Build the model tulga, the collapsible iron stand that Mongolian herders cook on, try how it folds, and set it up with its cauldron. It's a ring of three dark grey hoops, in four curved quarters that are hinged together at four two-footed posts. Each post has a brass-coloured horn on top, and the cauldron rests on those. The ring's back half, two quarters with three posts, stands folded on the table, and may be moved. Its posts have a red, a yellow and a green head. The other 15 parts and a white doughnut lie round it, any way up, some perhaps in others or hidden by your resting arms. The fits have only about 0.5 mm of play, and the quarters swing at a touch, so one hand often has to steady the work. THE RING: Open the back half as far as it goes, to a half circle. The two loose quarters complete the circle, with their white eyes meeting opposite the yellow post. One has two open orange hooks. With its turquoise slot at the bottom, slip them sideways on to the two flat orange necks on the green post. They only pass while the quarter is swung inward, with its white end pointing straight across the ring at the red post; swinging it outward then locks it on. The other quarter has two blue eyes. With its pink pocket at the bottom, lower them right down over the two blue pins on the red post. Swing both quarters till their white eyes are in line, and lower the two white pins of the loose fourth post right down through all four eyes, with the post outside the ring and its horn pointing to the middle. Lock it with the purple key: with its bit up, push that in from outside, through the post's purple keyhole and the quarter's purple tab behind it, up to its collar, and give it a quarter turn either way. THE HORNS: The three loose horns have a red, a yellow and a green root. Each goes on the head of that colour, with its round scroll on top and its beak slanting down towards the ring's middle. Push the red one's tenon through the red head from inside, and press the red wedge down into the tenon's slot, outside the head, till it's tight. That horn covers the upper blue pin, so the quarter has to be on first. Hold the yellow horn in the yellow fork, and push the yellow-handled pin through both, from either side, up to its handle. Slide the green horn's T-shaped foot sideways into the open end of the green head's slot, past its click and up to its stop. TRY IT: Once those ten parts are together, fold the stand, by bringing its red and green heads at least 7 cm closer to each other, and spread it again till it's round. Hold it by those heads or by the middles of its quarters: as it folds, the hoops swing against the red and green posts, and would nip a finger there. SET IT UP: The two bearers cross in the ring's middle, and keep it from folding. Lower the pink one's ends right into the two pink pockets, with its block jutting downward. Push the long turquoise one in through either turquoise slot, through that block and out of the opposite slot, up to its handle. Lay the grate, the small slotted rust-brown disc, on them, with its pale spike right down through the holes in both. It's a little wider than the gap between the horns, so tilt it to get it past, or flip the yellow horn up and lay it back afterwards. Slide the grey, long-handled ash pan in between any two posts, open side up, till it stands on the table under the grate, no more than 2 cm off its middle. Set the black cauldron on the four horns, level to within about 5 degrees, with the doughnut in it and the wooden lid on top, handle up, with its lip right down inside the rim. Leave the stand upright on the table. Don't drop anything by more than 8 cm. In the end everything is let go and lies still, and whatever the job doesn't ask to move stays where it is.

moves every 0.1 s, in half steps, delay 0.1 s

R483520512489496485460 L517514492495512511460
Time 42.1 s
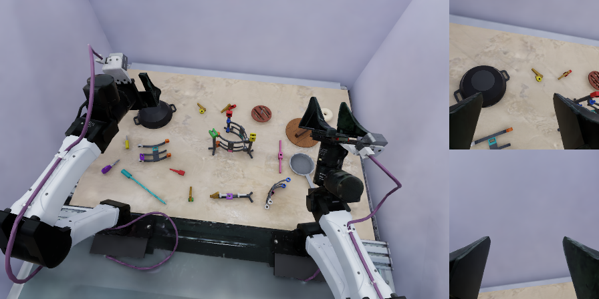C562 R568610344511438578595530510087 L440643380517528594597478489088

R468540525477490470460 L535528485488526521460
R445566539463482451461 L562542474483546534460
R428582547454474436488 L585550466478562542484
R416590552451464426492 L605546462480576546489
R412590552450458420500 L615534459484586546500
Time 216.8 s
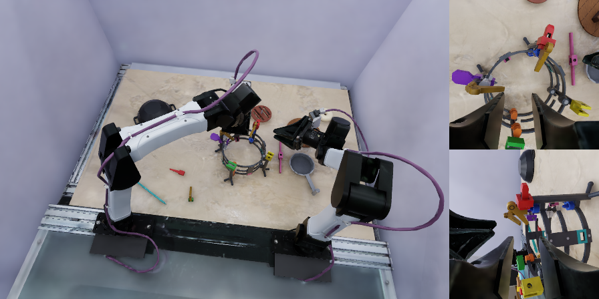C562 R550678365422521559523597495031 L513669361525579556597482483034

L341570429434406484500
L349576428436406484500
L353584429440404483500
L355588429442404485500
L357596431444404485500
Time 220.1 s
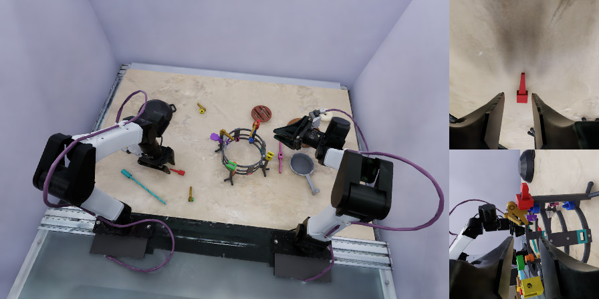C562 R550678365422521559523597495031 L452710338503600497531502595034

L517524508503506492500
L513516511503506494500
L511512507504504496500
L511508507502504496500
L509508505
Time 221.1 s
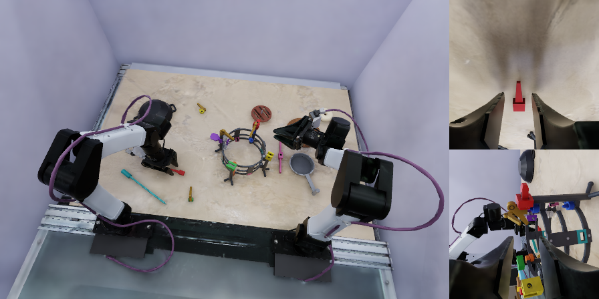C562 R550678365422521559523597495031 L454714339506600498532500595034

L506510501
L504506502
L504504502
L502502502
L502502500
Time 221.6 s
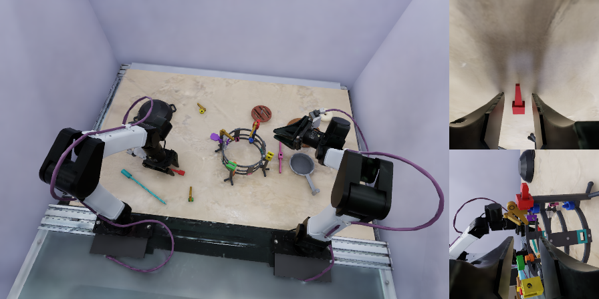C562 R550678365422521559523597495031 L454715339506600498533500594034

L502502500
hold
hold
hold
hold
L500500500500500500466
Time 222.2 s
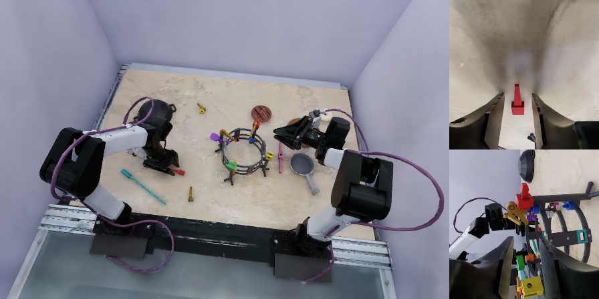C562 R550678365422521559523597495031 L454715339506600498533500594034

L500500500500500500466
L500500500500500500478
L498500498500500502494
L498500498500500502494
L498500498500500502494
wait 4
R496498496490504497500 L497480490496500500494
R491496491481508494500 L494458480490500501494
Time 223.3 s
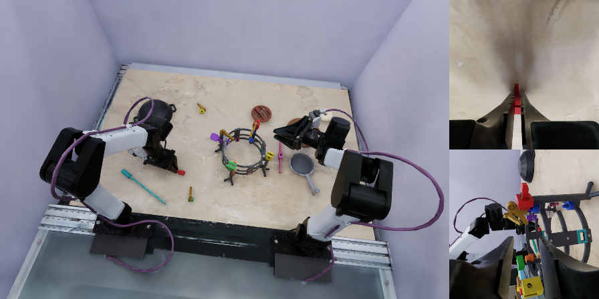C562 R550679365422522559523597494031 L455715339507600498533499594008

R482478484473512488500 L514428481489502491494
R474462480472514481500 L539400492490502477494
R466448479469518473500 L578368513492504459494
R466440479469522467500 L600352517489506445494
R461436473470526459500 L612342516486510437494
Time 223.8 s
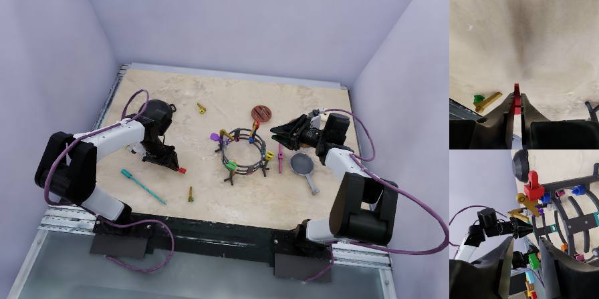C562 R545669360430537561531593479031 L461701339517598493534501594008

R461436470470532455500 L616336511484512433494
R461434470473536450500 L617338509480514434494
R465434471479538450500 L617338507478516434494
R472440475485540451500 L615340507478516434494
R476446478492542453500 L611336508480516434494
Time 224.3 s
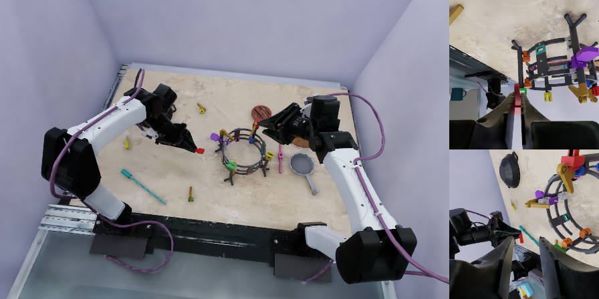C562 R532651353451557565551580468031 L481675344549586484539495592008

R478452480500542454500 L601346507482516437494
R480450484508542455500 L593356509484514441494
R481448488516542458500 L573382507488512453494
R481448494522542460500 L559402507490510461494
R476454496529540463500 L537430505493506472494
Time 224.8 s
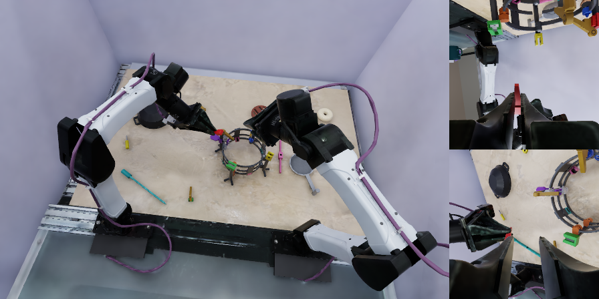C562 R522641346471563572563570465031 L496657347568569475544489589008

R470460499533538465500 L522450502496504480494
R468468499535534469500 L512464501497502486494
R466468499538532474500 L510466501499502488494
R470478499532524481500 L510468503499502488494
R472488499525516486500 L510466503501502488494
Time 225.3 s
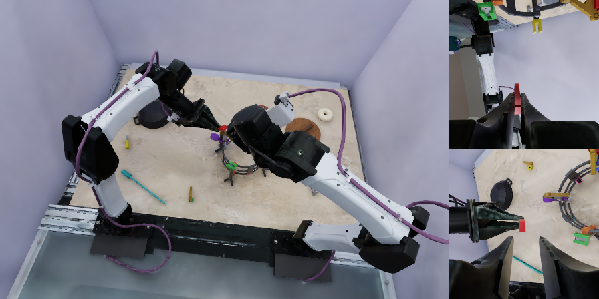C562 R510635339489551585572563471031 L498653347570566473545489589008

R487490507517514490500 L510466503501502488494
R495492513514512495500 L508470501501502488494
R499494516510512495500 L506480499499500492494
R497496514508510497500 L502494498
R493496513506508497500
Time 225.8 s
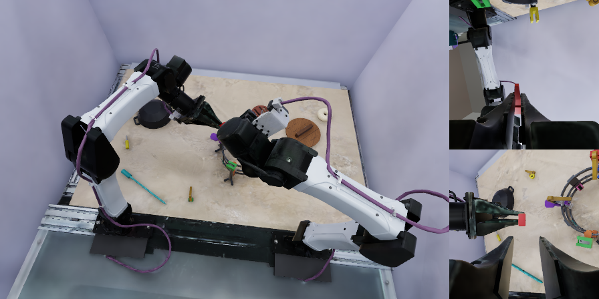C562 R509634338493547588573563472031 L500649348573562472545487589008

R493498513506506497500
R493498511504504498500
R495492509
R496490504
R496488502
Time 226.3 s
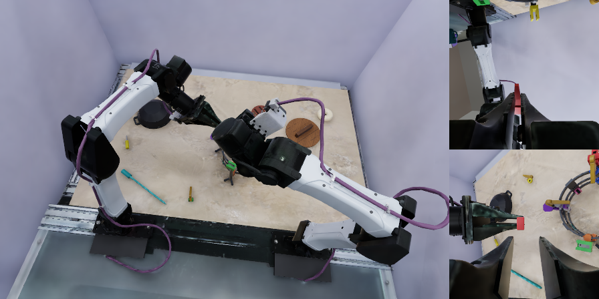C562 R508635339497545589573562471031 L500649348574562472544487589008

R498494500
hold
hold
hold
R497510514
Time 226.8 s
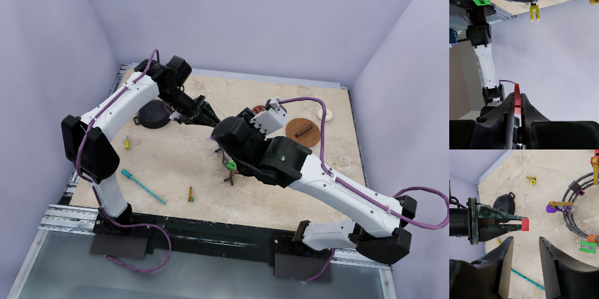C562 R508634340496545589573563472031 L500649348574562472544487589008

R494516527496496498500
R494518527496496498500
R496520520494496497500
R497518508494494497500
R498518502494494497500
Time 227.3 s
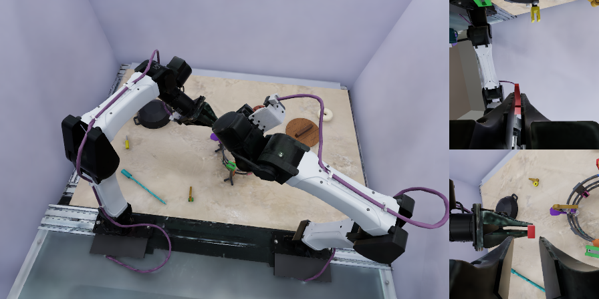C562 R507634343496544590571564472031 L500650347573562472544488589008

R502516502496496496500
R501520506495496494500
R501524510495498494500
R497526512495498494500
R495530513495498494500
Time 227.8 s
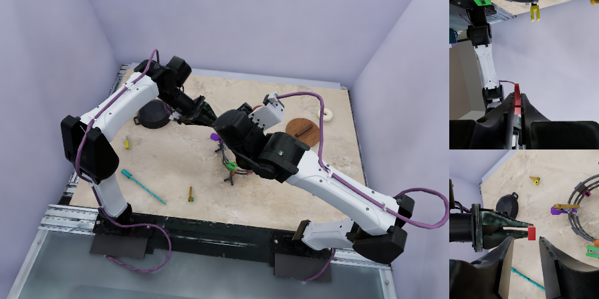C562 R506634344495545589572564472031 L500649347574562472544487589008

R493532513498498496500
R495532513
R495528513
R495524513
R493522515
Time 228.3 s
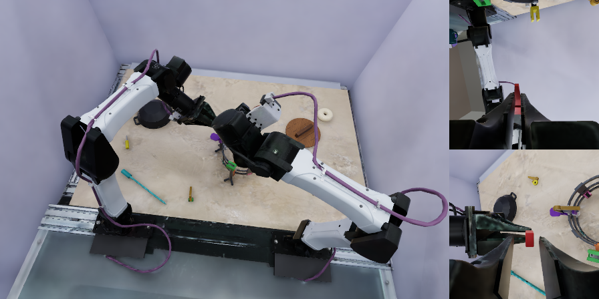C562 R505637346494545589572564472031 L500649347573562472544487589008

R495526513
R497524508
R498522504496498496500
R500516502
R502516502
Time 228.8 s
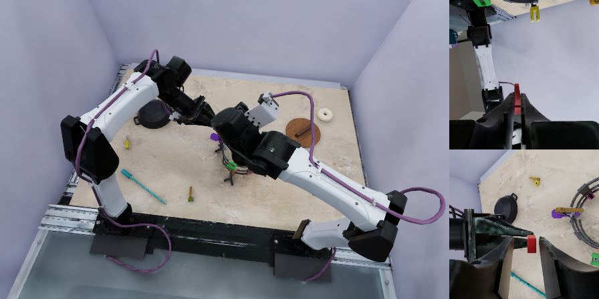C562 R505638348494545589572564472031 L500649347573562472544487589008

R502514500
R502514500
R502514500
R502512500
R502510500
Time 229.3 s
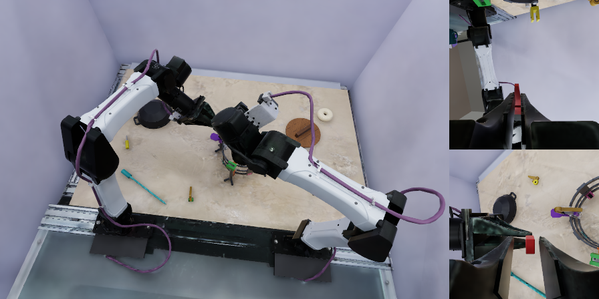C562 R505640348494546589573563472031 L500649347573562472544487589008

R500504500
hold
hold
hold
R500500500500500500476
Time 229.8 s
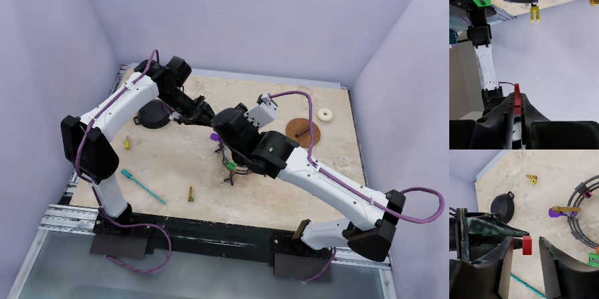C562 R505641348494547588573562472031 L500649347573562472544487589008

R500500500500500500476
R500500500500500500483
hold
hold
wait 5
R500498500500500500491 L500500500500500500518
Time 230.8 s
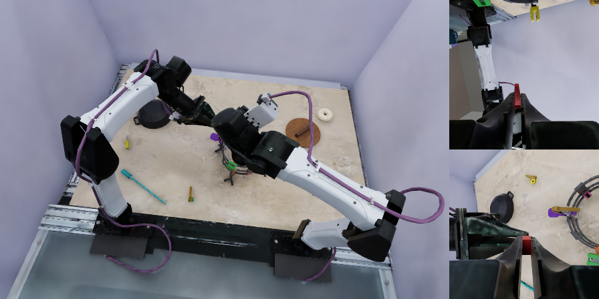C562 R505641348494547588573562472010 L499649347573562472544487589008

R500498500502500500491 L500500500500500500518
R500498500500500500491 L500498500500502500516
L500500498
R502502498500500498491 L492498501
R502504496498498496491 L484496505
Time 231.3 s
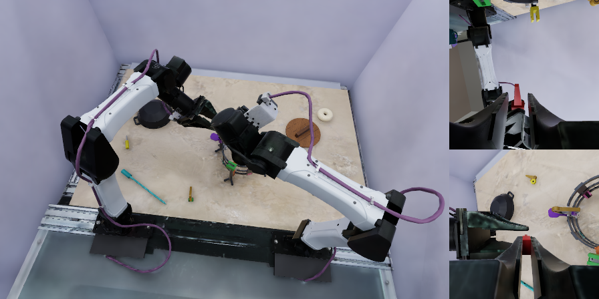C562 R505641348494547588573562472009 L499649347573562472544487589025

R519510506492498483491 L478492506
R534514519487498471491 L475490508
R562522542476498456491 L469486511
R580520561469500449491 L467482511500504500500
R595530573463500445491 L461480514
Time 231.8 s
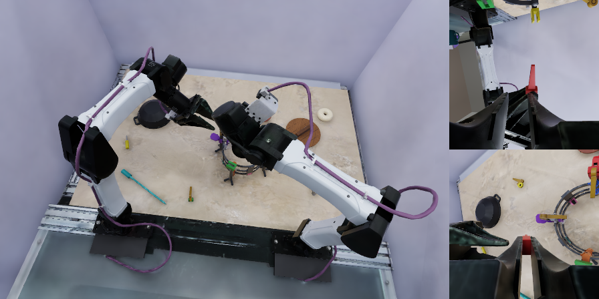C562 R511644355504554584581548466009 L495648349573563473544486589025

R602546577455498444491 L457480516498504498500
R601564575451496448491 L460486526505506493500
R597570575449496453491 L467490533513508489500
R582568565454496464491 L496502541534514475500
R568560558461498473491 L522514546551520463500
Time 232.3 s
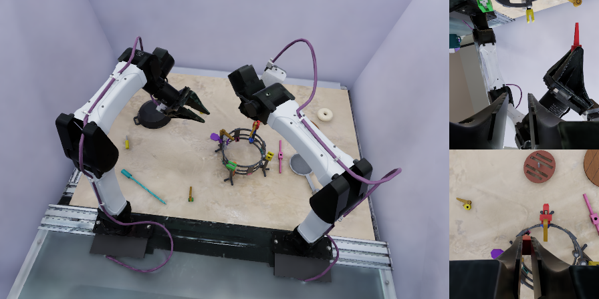C562 R531656375526570567587512453010 L488646354574563476545480587025

R541550532474498484491 L541526546564528456500
R521540510485498491491 L547536550576532451500
R507520493494496497491 L549534552583534446500
R503508488 L551538549585536446500
R499498490 L553538549587536446500
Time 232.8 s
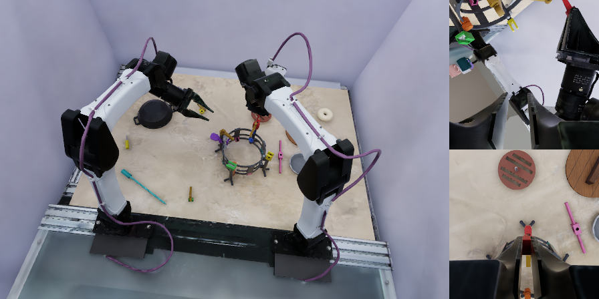C562 R536666379532575558588500452010 L493655362584552486547441566025

R497486494 L553538551589536447500
R497482494 L553546549589536447500
R497482494 L553548547590538449500
R497482494 L548546540584536454500
R499482494 L544542536576532459500
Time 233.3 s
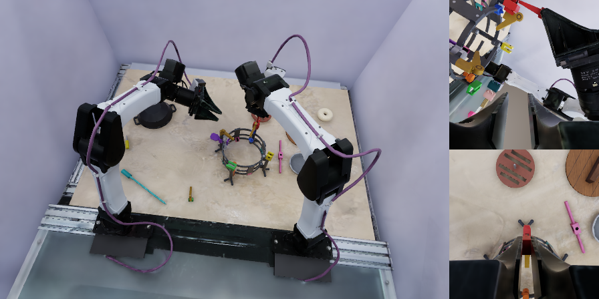C562 R536667379532575558588500452010 L501664370593534490536410523025

R501484494 L534538523559526466500
R501484494 L526534516544522474500
R502488496 L517524506528516481500
R500496498 L512514501519512488500
L508506497511508491500
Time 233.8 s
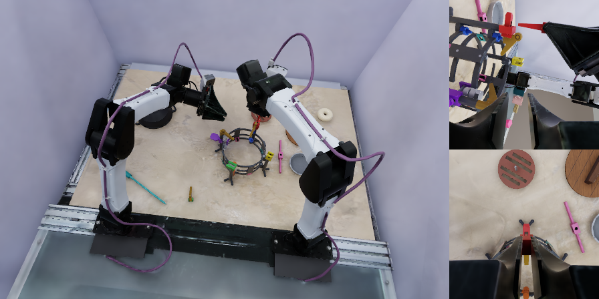C562 R536664379531574559588502452010 L505670374596526488526403499025

R500506500 L508506497509508493500
R500506500 L508506495507508493500
R500506500 L506508495505508493500
R500506500 L506508495504506496500
R500506500 L504508498
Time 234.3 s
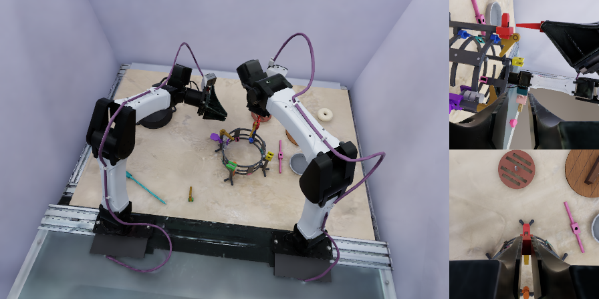C562 R536664379531574559588502452010 L506670374596524486523403495025

R500506500 L502504500
R500506500
R500504500
R500504500
R500506500
R500510500496502500491
R498516502
R498522502496502502491
R494526503498502504491
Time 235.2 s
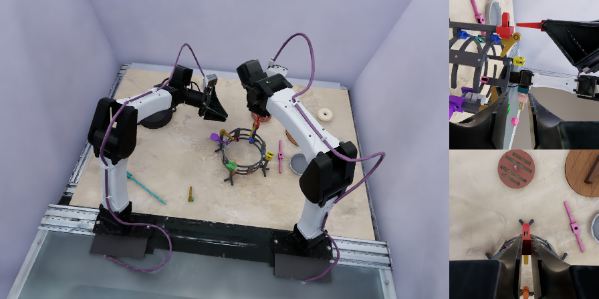C562 R536664379531575559588501452010 L506671374596523485522403494025

R496524502
R492516505
R494510505
R494506505
R494506505
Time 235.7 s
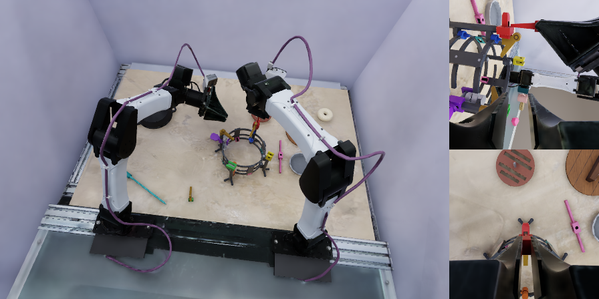C562 R536667378531575558588501453010 L506671374596523485522403494025

R494504503
R494504503
R496504502
R496502502
hold
hold
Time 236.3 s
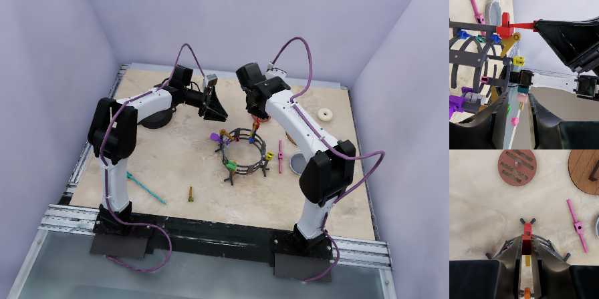C562 R536667379530575558588502452010 L506671374596523485522403494025

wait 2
R502494502498498496491
R504488504495498492491
R504494502495498494491
R504498502495498494491
R508500495497498494491
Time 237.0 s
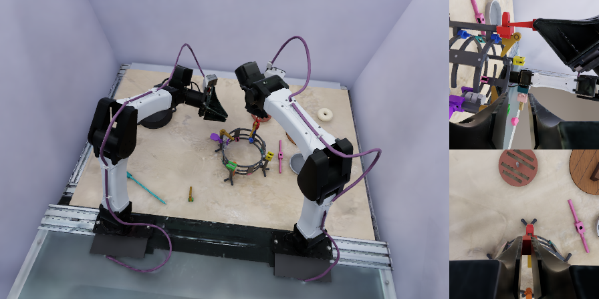C562 R535667379530576558587502452010 L506671374596523485523403494025

R508498495497498494491
R506498495497498494491
R508498495497498494491
R508498495497498494491
R508498495497498494491
R508498495
R508498495
R506498497
R506498497
R506498499
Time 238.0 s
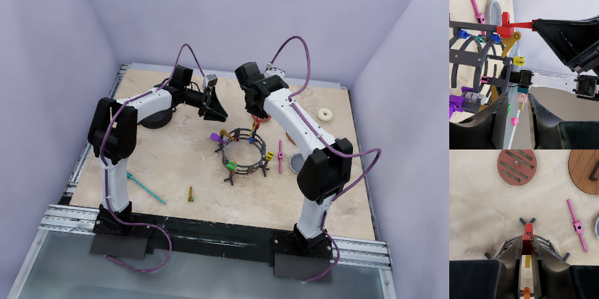C562 R536668379530576557588500452010 L506671374596523485523403494025

R506498499
R504498500
hold
hold
R500496502
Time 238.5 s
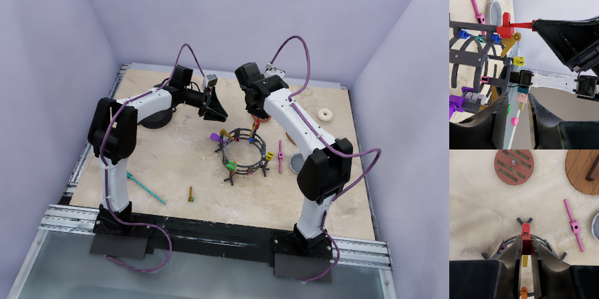C562 R536668379532576556588498453010 L506671374596523485523403494025

R498496504
R498496504
R496488504504500502491
R497480506504502504491
R495486507504500504491
R495496507
R492508503
R494508503
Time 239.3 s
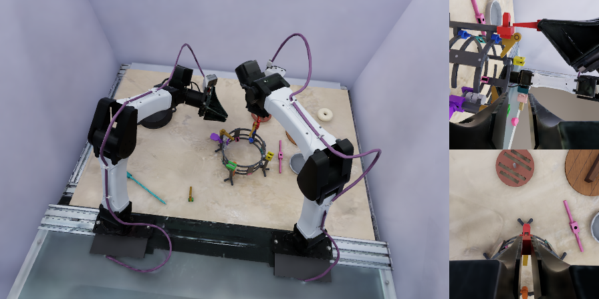C562 R536666379532576557588499453010 L506671374596523485523403494025

R494508503
R496508502
R496508502
R496508502
R496506504
R496502504
R496498504
hold
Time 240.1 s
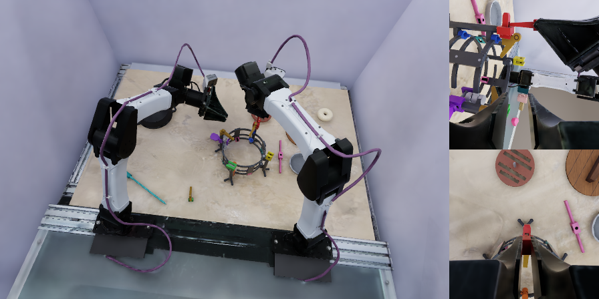C562 R536667379531576557588499453010 L506671374596523485523403494025

hold
hold
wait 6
R500500498
R500504496
R500506496
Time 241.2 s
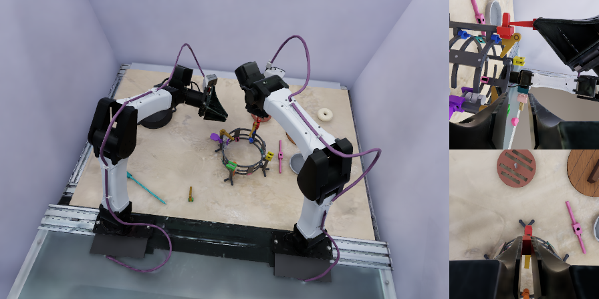C562 R536668379531576558588500452010 L506671374596523485523403494025

R500508496500500498491
R500510496
R500512496
R499512494
R500512496
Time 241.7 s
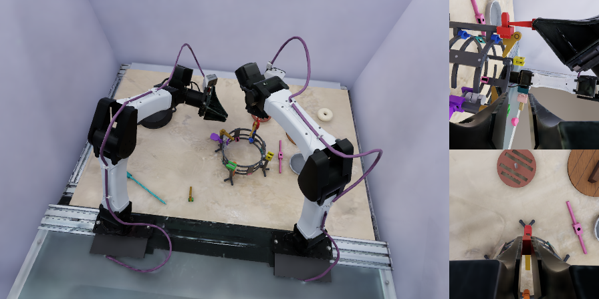C562 R536668379531575558588501452010 L506671374596523485523403494025

R500512496
R500512496
R500512496
R500512496
R500512496
R500512496
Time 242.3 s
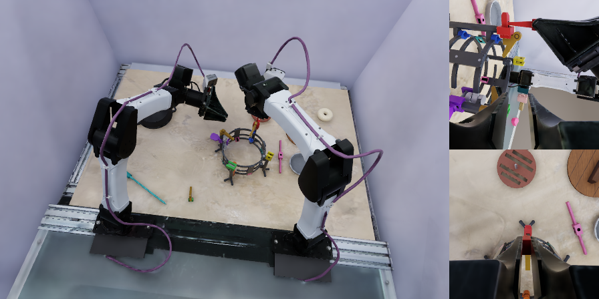C562 R536668379532574559588500452010 L506671374596523485523403494025

R502512496
R502512496
R502512496
R500512496494500499491
R500512496494500499491
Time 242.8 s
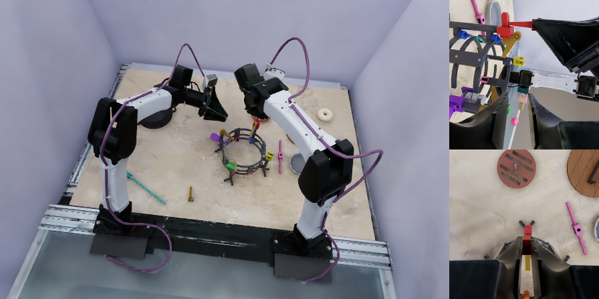C562 R536668379532574559588500452010 L506671374596523485523403494025

R504504498
R506496499
R506488499494500501491
R506480499
R504486498
R502492500
R500494502
R500492502
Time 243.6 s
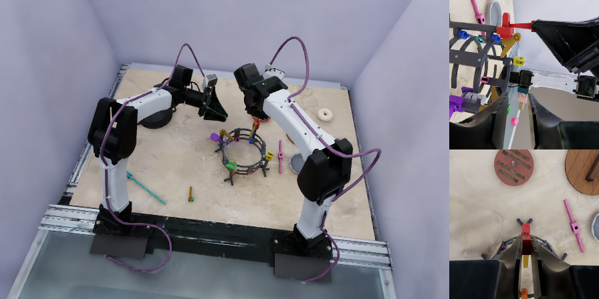C562 R536668378532575557588498452010 L506671374596523485523403494025

R500494502
R500492502
R500492502
R500492502
R500492502
R500492502
R500492502
R500492502
R500492502
R500492502
